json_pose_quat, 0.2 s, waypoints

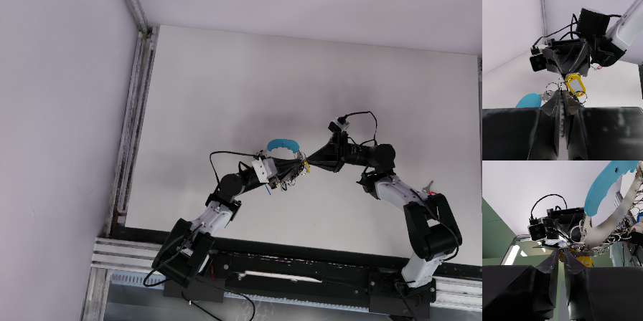R 311 14 221, 4 100 9, -24 10 -97, 3. L 295 59 216, 46 -87 19, -89 -46 3, 2. Camera 11 173 1369, 23 3 -97, 11 -99 0
{"right": {"position": [0.311, 0.014, 0.221], "rotation": [0.734, -0.668, 0.094, 0.075], "gripper": 0.003}, "left": {"position": [0.295, 0.059, 0.216], "rotation": [0.407, 0.550, -0.324, 0.653], "gripper": 0.002}}

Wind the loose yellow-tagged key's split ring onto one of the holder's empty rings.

{"right": {"gripper": 0.000}, "left": {"position": [0.295, 0.058, 0.218], "rotation": [0.409, 0.547, -0.324, 0.655], "gripper": 0.000}}
